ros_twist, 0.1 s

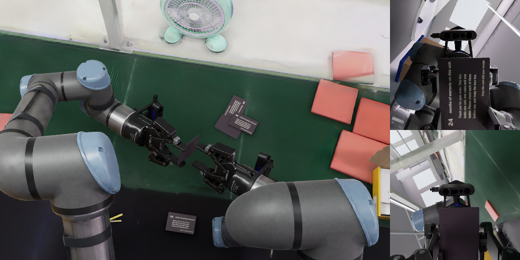R 525 -17 236, 41 90 -15, -46 6 -89, 60. L 512 20 248, -42 -90 13, 44 -7 90, 52. Camera 89 -87 1393, 40 7 -91, 17 -98 0

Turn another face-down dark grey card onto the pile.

right_twist: {linear: {x: 0.139, y: -0.088, z: -0.110}, angular: {x: -0.61, y: 0.95, z: -0.23}}
right_gripper: {position: 0.066}
left_twist: {linear: {x: -0.046, y: 0.049, z: -0.086}, angular: {x: 0.45, y: -1.04, z: -0.02}}
left_gripper: {position: 0.041}
